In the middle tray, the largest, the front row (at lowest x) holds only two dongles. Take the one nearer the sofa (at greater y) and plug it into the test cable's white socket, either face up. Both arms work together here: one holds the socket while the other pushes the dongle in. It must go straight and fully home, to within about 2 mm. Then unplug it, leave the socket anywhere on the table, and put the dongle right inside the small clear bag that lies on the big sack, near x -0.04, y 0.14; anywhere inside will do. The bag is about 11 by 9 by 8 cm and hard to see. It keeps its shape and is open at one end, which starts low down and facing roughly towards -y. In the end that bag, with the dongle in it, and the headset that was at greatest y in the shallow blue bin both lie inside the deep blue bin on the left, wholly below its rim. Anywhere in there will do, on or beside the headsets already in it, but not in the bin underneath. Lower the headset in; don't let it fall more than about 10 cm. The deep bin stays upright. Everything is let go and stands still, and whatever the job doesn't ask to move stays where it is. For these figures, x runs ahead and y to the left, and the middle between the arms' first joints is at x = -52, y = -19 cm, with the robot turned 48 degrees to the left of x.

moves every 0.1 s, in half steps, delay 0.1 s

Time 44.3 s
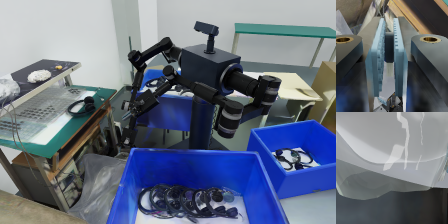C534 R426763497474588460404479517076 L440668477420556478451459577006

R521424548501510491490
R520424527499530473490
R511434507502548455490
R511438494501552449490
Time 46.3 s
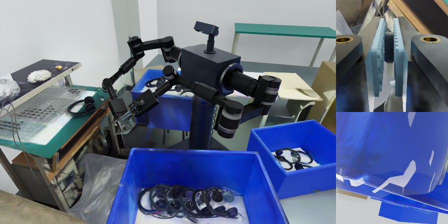C534 R440700493542554428580514558076 L440668477420556478451459577006

R506448492502552451490
R508442474500538464490
R508438457500526475490
R510450454500514487490
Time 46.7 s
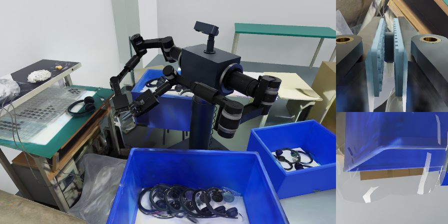C534 R442688488533544416594487530076 L440668477420556478451459577006

R509462459
R506474468
R506482479
R501492491
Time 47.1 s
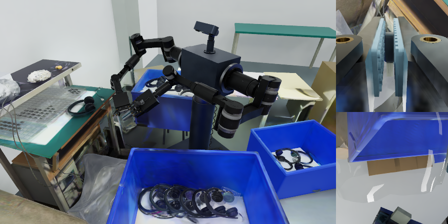C534 R444682481532543416595485529076 L440668477420556478451459577006

hold
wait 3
L499502503
L498506505
L498510507
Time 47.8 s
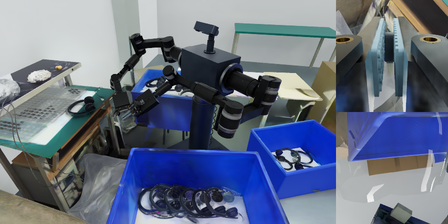C534 R444681481532543416595486529076 L440668477420555479452460578006

L497512510
L496510508
L498510507
L498508505
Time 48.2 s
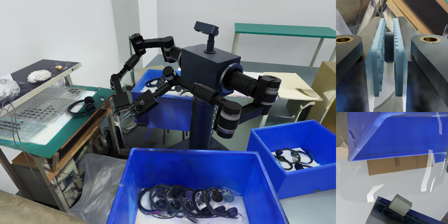C534 R444681481532543416595485529076 L439670479420555479452460578006

L499506503
L501502502500502500540
L500500500500502500540
L500500500500500500540
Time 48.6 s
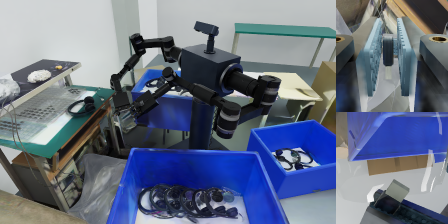C534 R444681481532543416595486529076 L439671479419555479452460578031

L500500500500500500537
L500500500500500500523
L500500500500500500513
hold
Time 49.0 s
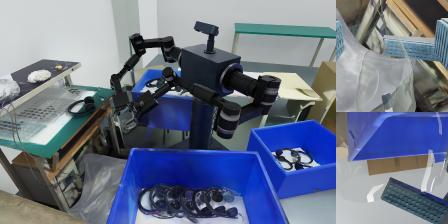C534 R444681481532543416595486529076 L439671479419555479452460578067

hold
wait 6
L503504503503508497500
L508508506506518494500
L508516506508518493500
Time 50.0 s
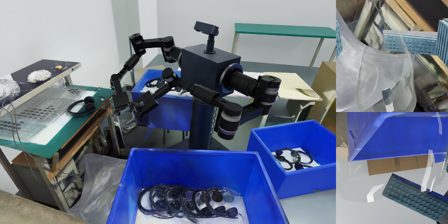C534 R444681481532543416595486529076 L440672480420558486456459580067

L504522507506514494500
L503522509503508497500
L501522510504504499500
L501516508
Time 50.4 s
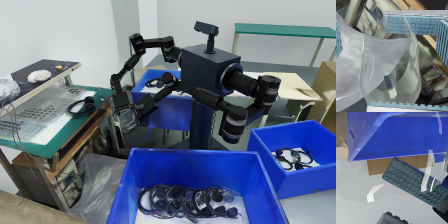C534 R444681481532543416595486529076 L440676482421561494461458582067

L501510504499504498500
L501506504499502498462
L500502500500500500461
L500500500500500500471
